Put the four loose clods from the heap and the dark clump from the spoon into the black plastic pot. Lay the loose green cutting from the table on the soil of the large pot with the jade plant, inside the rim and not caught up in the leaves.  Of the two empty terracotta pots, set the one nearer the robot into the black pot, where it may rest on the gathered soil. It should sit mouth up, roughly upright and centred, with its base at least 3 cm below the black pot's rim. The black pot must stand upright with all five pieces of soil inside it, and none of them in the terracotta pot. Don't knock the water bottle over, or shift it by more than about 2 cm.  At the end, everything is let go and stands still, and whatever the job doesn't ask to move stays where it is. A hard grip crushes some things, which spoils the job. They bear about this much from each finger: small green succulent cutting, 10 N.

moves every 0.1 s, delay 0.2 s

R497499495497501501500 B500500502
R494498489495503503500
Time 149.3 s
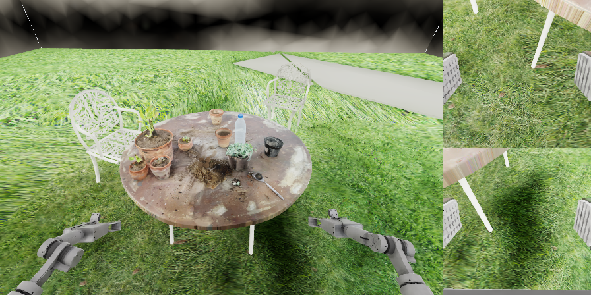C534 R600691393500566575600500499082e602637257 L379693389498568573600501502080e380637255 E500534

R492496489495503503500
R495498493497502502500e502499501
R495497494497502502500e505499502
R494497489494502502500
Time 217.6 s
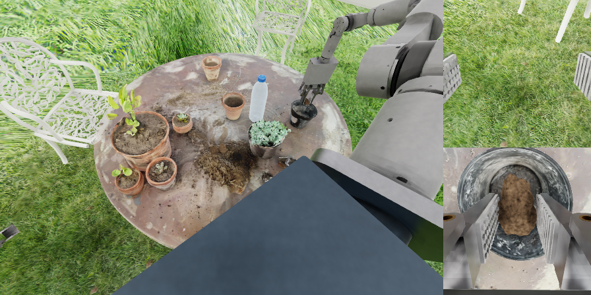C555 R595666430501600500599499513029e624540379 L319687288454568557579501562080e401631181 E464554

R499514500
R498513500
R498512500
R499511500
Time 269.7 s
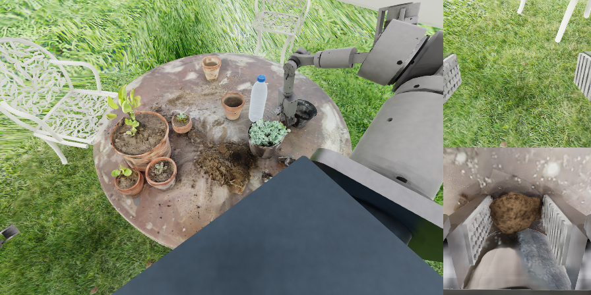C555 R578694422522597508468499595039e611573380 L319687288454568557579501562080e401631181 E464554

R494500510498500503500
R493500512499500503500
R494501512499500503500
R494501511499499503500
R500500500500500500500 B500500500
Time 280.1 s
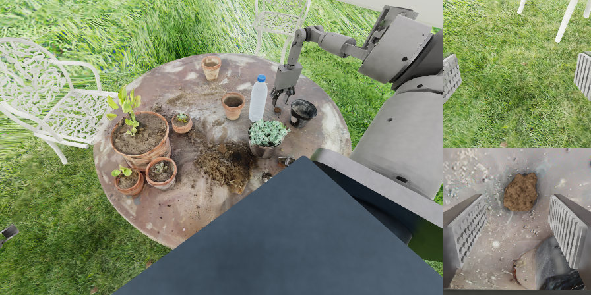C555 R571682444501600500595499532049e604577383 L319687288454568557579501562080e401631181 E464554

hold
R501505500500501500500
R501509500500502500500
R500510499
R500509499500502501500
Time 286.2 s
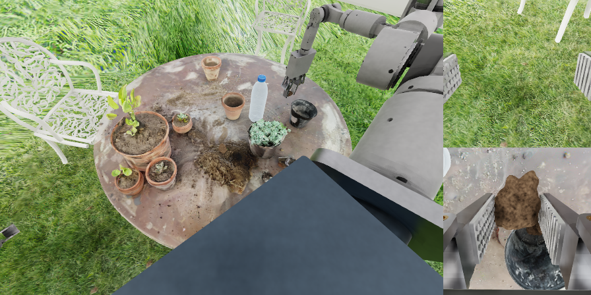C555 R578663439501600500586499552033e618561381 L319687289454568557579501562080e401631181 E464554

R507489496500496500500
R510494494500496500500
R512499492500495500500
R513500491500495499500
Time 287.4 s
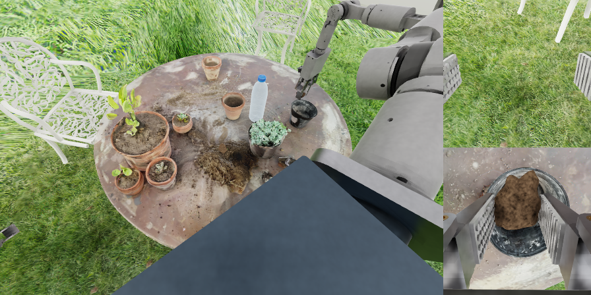C555 R589658431501600501575499566033e629553375 L319687289454568557579501562080e401631182 E464554

R506503496500498500500
R505503496
R504502496500498500500
R504502496
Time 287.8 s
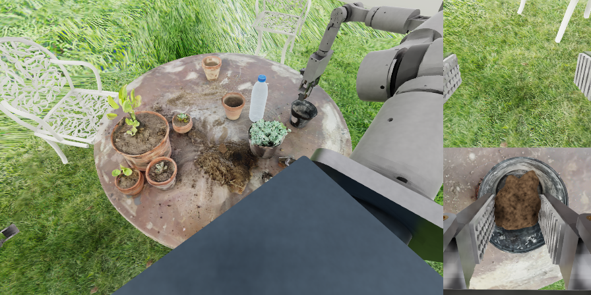C555 R591659430501600501573499569033e631553374 L319687289454568557579501562080e401631182 E464554

R504502497
R504502498499499500500
R504502498
R503501498500499500500
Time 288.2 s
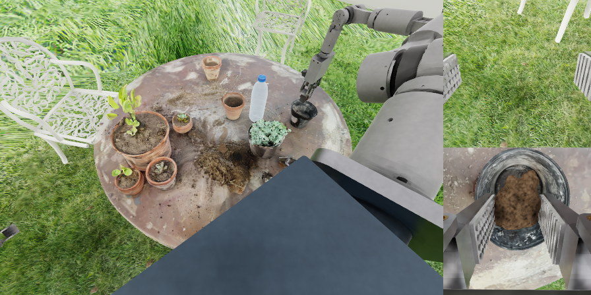C555 R592660429501600501571499570033e632553373 L319687289454568557579501562080e401631182 E465554

R502501498
R503502498500499500500
R504502497500498500500
R503502497
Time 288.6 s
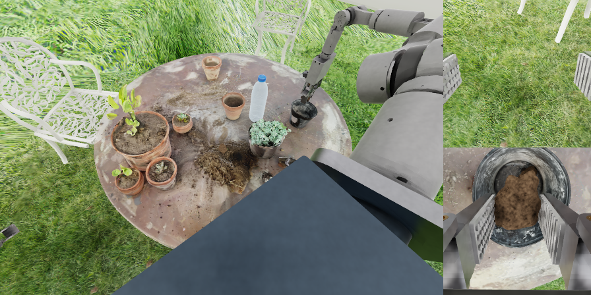C555 R594661428501600500570499571033e633553372 L319687289454568557579501562080e401631182 E464554

R503502498
R503501498500499500500
R503501498
R502501499
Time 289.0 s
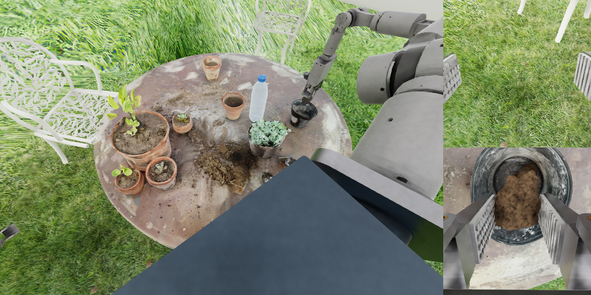C555 R595661427501600500569499572033e634554371 L319687289454568557579501562080e401631182 E464554

hold
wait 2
R502506499
R503511498
R503513497
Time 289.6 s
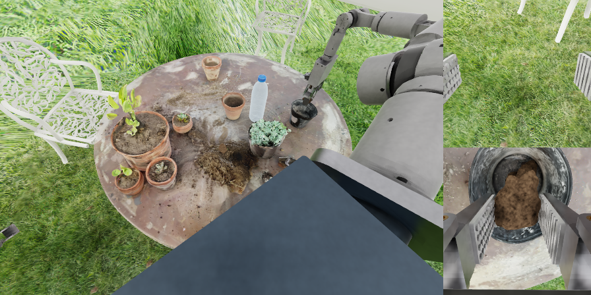C555 R595662427501600500568499573033e634554370 L319687289454568557579501562080e401631182 E464554

R503513497
R504514497
R503514497
R501514498
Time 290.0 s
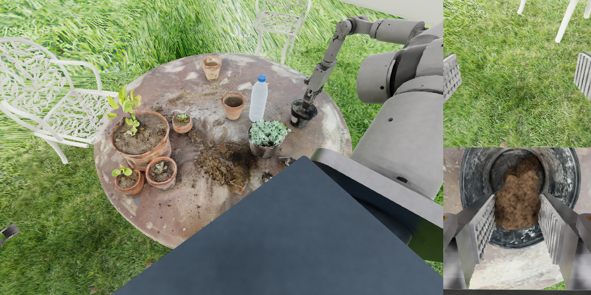C555 R597667426501600500568499573033e634557370 L319687289454568557579501562080e401631182 E464554

R500513499
R500512500
R500510500
R500509499
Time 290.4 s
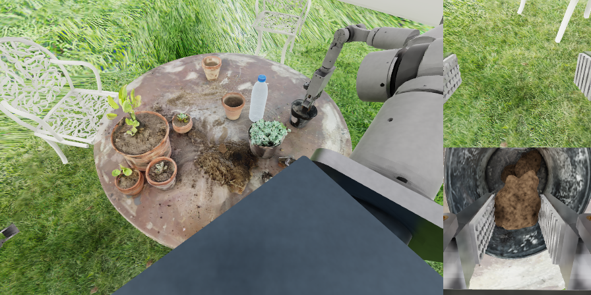C555 R598673425501600500568499573033e634561369 L319687289454568557579501562080e401631182 E464554

R500509499
R500508499
R500507500
R500506500
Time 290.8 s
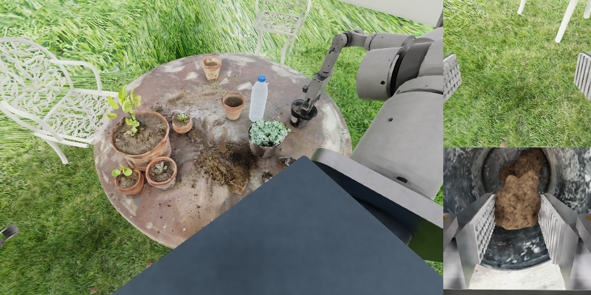C555 R598677425501600500568499573033e633564368 L319687289454568557579501562080e401631182 E464554

R500504500
R500504500
R500504500
R500504500
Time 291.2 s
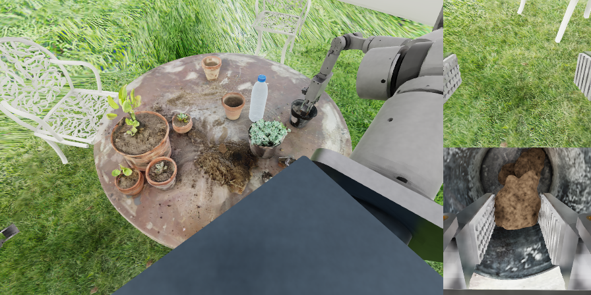C555 R598679425501600500568499573033e632566368 L319687289454568557579501562080e401631181 E464554

R500504500
R500504500
R500504500
R500504500
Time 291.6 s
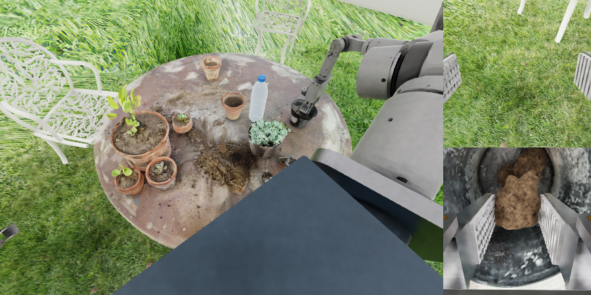C555 R598681425501600500568499573033e632567368 L319687289454568557579501562080e401631181 E464554

R500504500
R500504500
R500504500
R499504500
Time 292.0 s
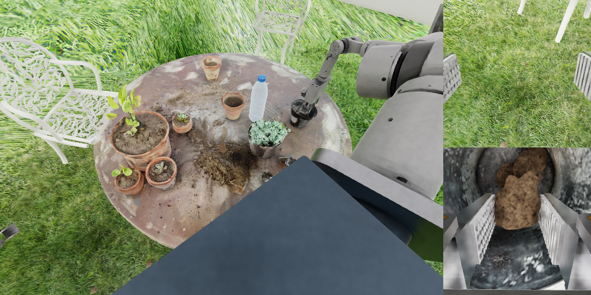C555 R598683425501600500568499573033e631568368 L319687289454568557579501562080e401631181 E464554

R499504500
R500503500
R500502500500499500514
R500500500500499500511
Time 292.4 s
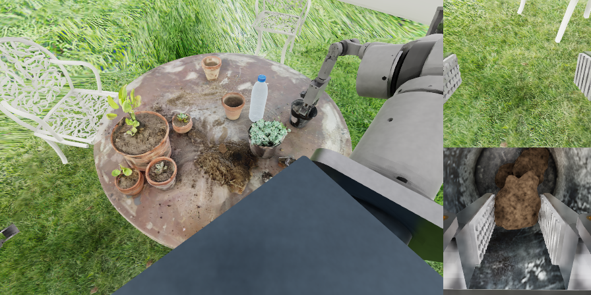C555 R598684425501600500568499573033e631570368 L319687289454568557579501562080e401631181 E464554

R500500500500500500508
hold
hold
hold
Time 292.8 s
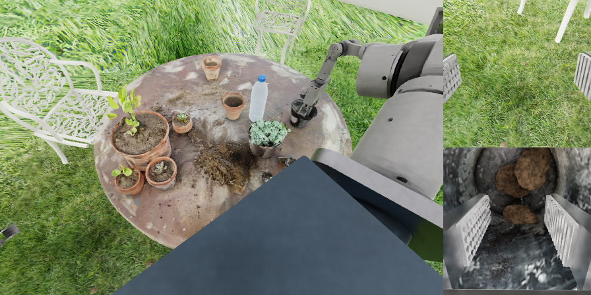C555 R598685425501600500568499573043e631570368 L319687289454568557579501562080e401631181 E464554

hold
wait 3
R500494500
R500488500
R501485500
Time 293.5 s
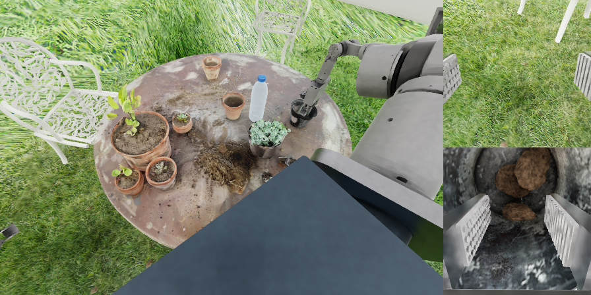C555 R598684425501600500568499574043e631569368 L319687289454568557579501562080e401631181 E464554

R501485500
R501486500
R499487499
R497487498
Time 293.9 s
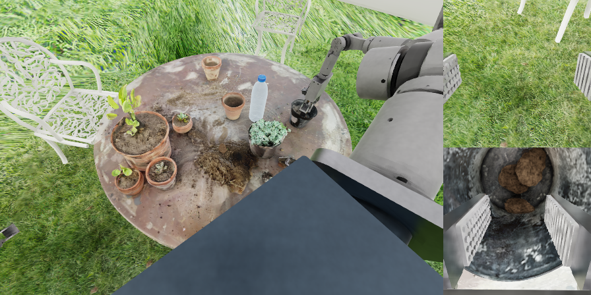C555 R598679425501600500568499574043e633565368 L319687289454568557579501562080e401631181 E464554

R496487498
R497486499500501500500
R497486499
R497487498
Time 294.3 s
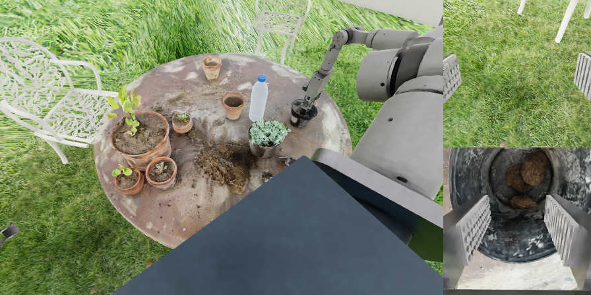C555 R596673424500600500568499573043e634561369 L319687289454568557579501562080e401631181 E464554

R497489498
R494492497500501499500
R490493495
R488494494500501500500
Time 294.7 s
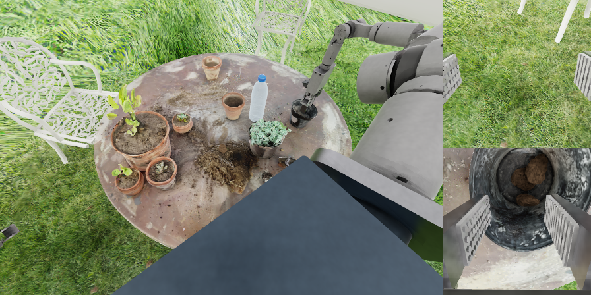C555 R595668423501600500569499572043e635557369 L319687289454568557579501562080e401631182 E464554

R488494495500502500500
R488494495
R488494495501501500500e500502500
R489495495e500502499
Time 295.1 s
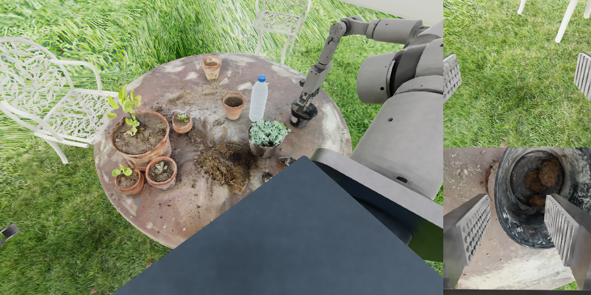C555 R590666420501600500571499571043e634555370 L319687289454568557579501562080e401631182 E464554

R488495495500501501500
R488495495500502500500
R488495495
R487495495500501500500
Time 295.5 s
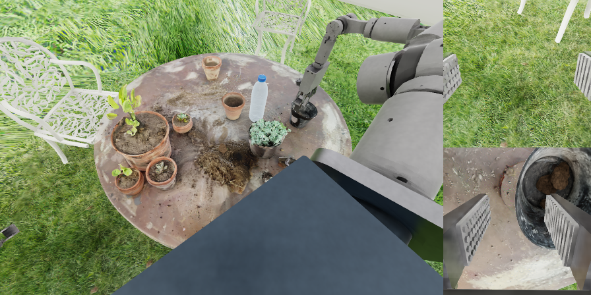C555 R585663418501600501572499569043e634555370 L319687289454568557579501562080e401631182 E464554

R488496494
R487495494500501500500
R488495495
R493497498
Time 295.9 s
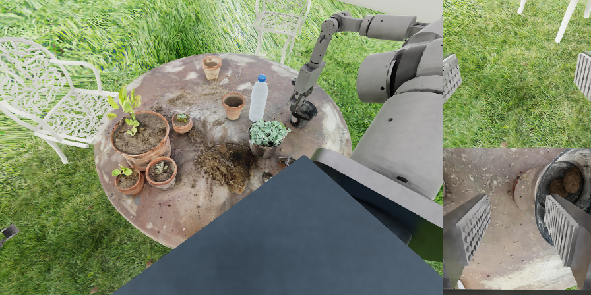C555 R579661415501600501574499567043e633554372 L319687289454568557579501562080e401631182 E464554

R493498497500501500500
R489497495500502500500
R487496494500502501500
R487496495
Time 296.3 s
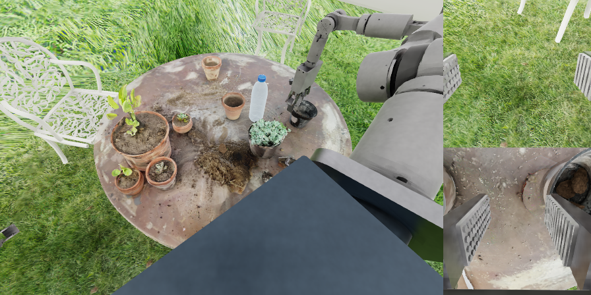C555 R576660414501600501575499566043e631554373 L319687289454568557579501562080e401631182 E464554

R488496495500501500500
R487495495
R487496494500501500500
R492498497
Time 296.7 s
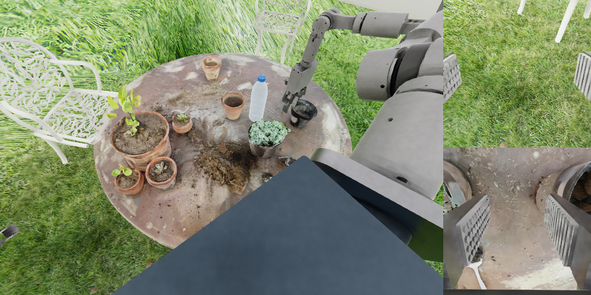C555 R571658411500600501576499565043e630554374 L319687289454568557579501562080e401631181 E464554

R492498497500501500500
R489497495
R486496495500501500500
R486497495500502500500
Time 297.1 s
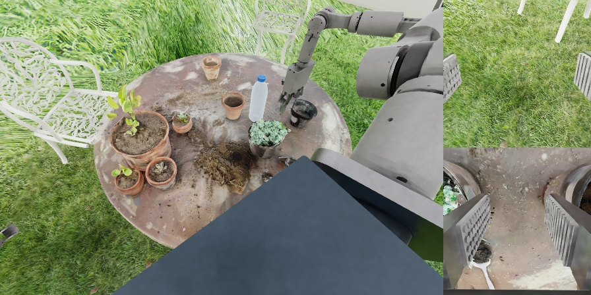C555 R567657409501600501577499563043e628554376 L319687289454568557579501562080e401631181 E464554

R486497495e495507503
R486497495500501500500
R486497495
R492498497
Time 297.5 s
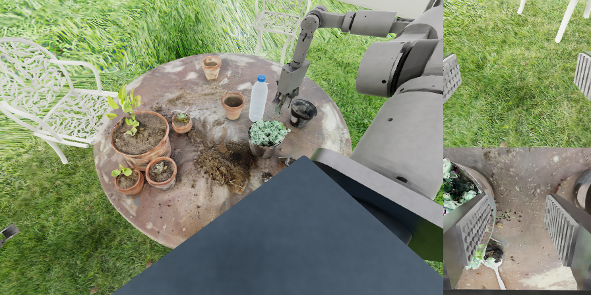C555 R561656407501600501579499561043e625555378 L319687289454568557579501562080e401631181 E464554

R492499497500501501500
R489499495500502500500
R486498494500502500500
R485497494
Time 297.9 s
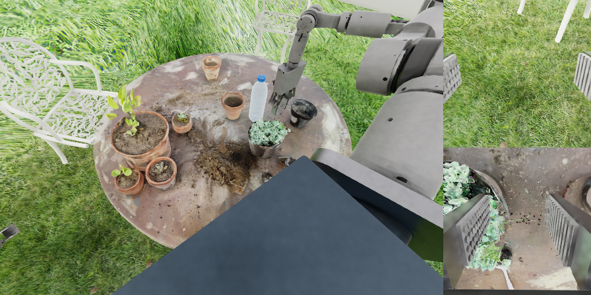C555 R557655405501600501580499560043e623557379 L319687289454568557579501562080e401631181 E464554

R486498494500501500500
R486498495500502500500
R485498495
R491499497
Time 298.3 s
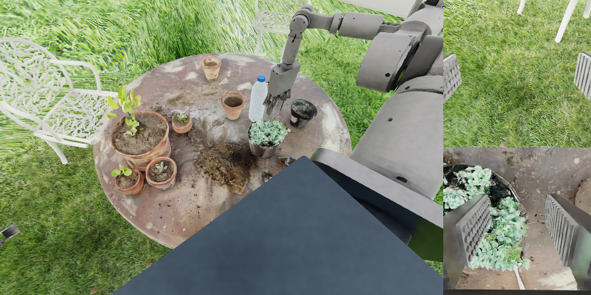C555 R553654402501600501581499558043e620559380 L319687288454568557579501562080e401631181 E464554

R491499497501501501500
R489499495
R487499493500501500500
R486499494
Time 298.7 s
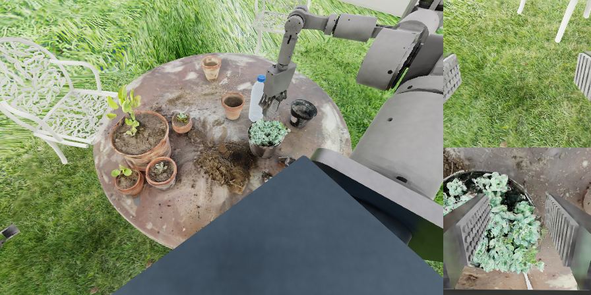C555 R548654401501600501582499557043e617562381 L319687288454568557579501562080e401631181 E464554

R485499495500501500500
R486499494500502501500
R486498494
R492499497
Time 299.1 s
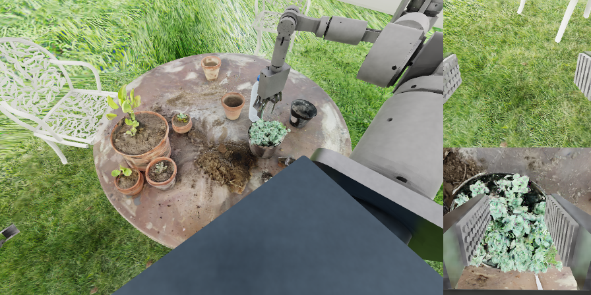C555 R543654398501600501583499555043e613565383 L319687288454568557579501562080e401631181 E464554

R491500497500501500500
R488500495
R485500494500501500500
R486500494500502500500
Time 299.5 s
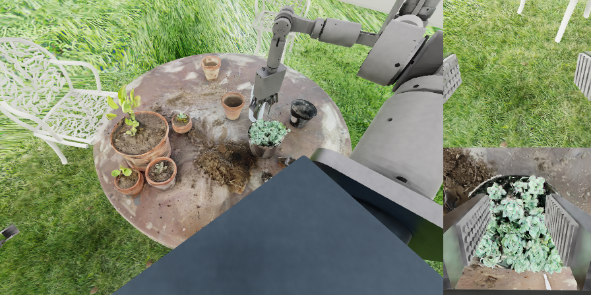C555 R539653396501600501584499554043e610568383 L319687288454568557579501562080e401631181 E464554

R486500494
R486500494500501501500
R485500494500502501500
R491500496
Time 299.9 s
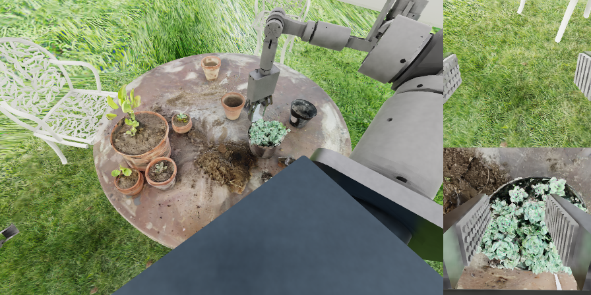C555 R534654393501600501586499552043e605572384 L319687288454568557579501562080e401631181 E464554

R491500496
R489501495500501500500e489502504
R486501494e487503504
R486500494500501500500
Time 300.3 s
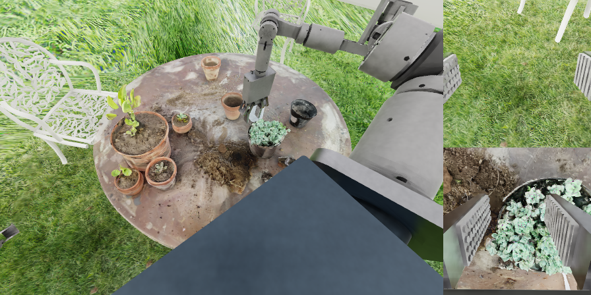C555 R530654391501600501587499550043e601574385 L319687288454568557579501562080e401631181 E464554

R486501494500502500500
R486501494
R486501494500501500500
R491501496
